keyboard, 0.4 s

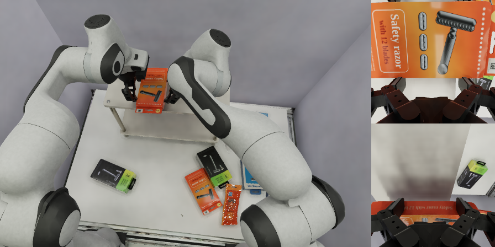R -51 761 499, -47 88 5, -8 1 -100, 85. L -168 769 508, 16 99 0, -9 2 -100, 85. Camera 1177, 2 90 43, 100 -2 0

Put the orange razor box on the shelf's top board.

R> d1 f28 w23 L> f27 w23
